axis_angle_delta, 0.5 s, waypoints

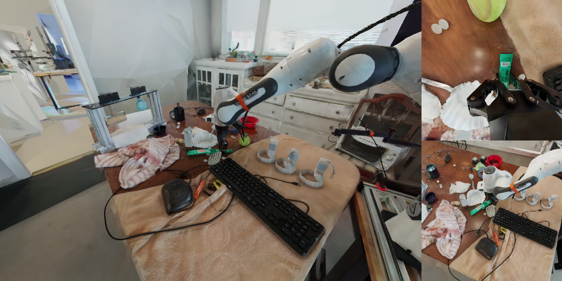R 729 -125 12, 0 0 -100, -70 72 0, 31. Camera 389 539 522, 45 -73 -51, -85 -52 -1

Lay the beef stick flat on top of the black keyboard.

position: -6.1 4.2 9.9; rotation: -0.01 -0.02 -1.00 8.5; gripper: 0.0
